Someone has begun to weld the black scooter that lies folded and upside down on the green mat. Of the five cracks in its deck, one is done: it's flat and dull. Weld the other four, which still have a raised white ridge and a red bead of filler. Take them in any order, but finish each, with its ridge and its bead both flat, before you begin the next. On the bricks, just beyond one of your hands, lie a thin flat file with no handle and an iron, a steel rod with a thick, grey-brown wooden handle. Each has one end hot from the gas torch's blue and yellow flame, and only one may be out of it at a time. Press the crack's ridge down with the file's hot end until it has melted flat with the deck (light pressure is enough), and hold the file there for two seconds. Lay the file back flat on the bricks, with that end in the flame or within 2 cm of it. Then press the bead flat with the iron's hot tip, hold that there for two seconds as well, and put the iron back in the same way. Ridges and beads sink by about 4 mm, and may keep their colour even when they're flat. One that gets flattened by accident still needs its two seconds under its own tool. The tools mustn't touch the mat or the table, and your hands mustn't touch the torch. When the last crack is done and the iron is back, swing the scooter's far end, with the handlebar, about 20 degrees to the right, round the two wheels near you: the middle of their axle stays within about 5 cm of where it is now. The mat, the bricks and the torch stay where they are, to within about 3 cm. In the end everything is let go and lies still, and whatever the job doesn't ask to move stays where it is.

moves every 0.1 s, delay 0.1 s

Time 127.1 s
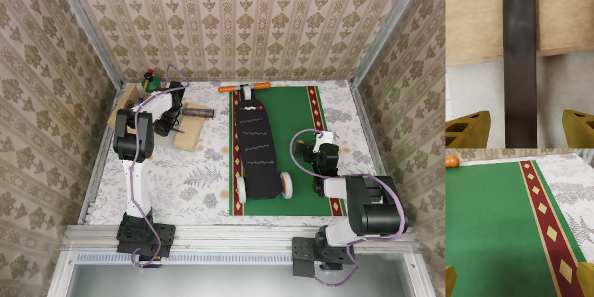C561 R587712372508541591599503490093 L434724399463592512530500595055

L499502497
L500501498
hold
hold
hold
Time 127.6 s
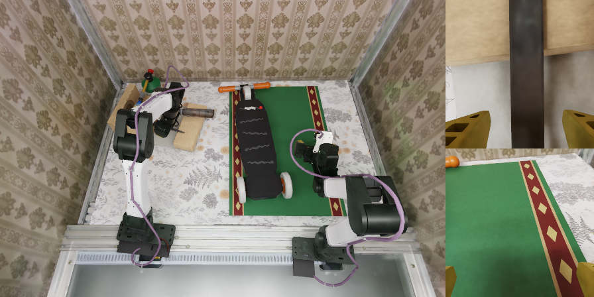C561 R587712372508541591599503490093 L434725398463592511530501595055

hold
L500500501500500500460
L500500501500500500460
L500500501500500500464
L500499501500500500480
L500499501500500500480
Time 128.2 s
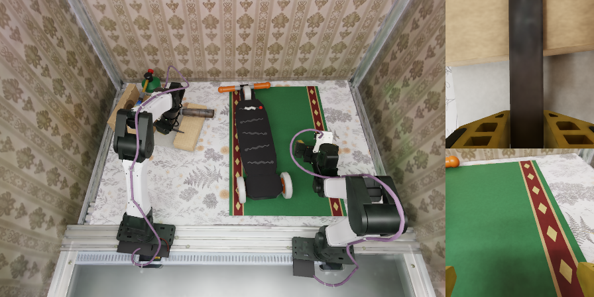C561 R587712372508541591599503490093 L434725398462592511530501595021

L501499501500500500480
L505483505505501499490
L509467509509502497490
L517453512512505496490
L525439515515508494490
L537431515515513492490
L549429513513519491490
L559442507507525491490
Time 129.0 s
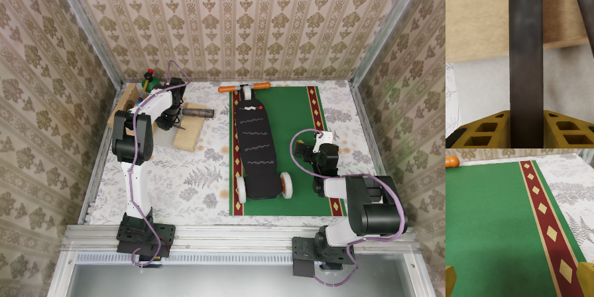C561 R587712372508541591599503490093 L440714401466592520538494592021

L563455501502529492490
L564468498497532493490
L563476497495535494490
L562479495495536495490
L562485492493538496490
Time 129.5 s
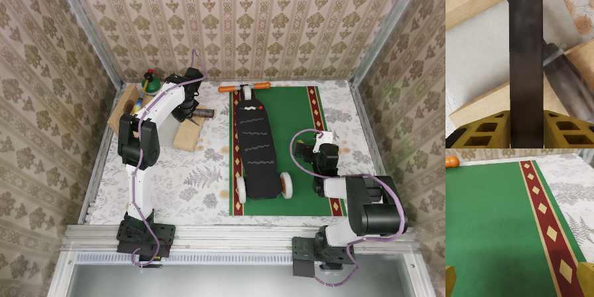C561 R587712372508541591599503490093 L458705400477594526565495575021

L563487488493538496490
L564484487494539496490
L563482484495539495490
L562481482495539495490
L561482479496539495490
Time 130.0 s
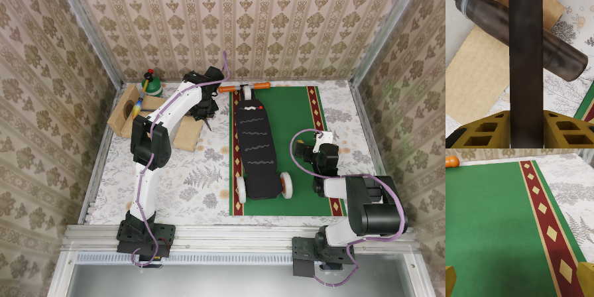C561 R587712372508541591599503490093 L480701395490597524594501535021

L560482476496540495490
L559483473496539494490
L558483472496539494490
L553488472496536494490
L549493472495534495490
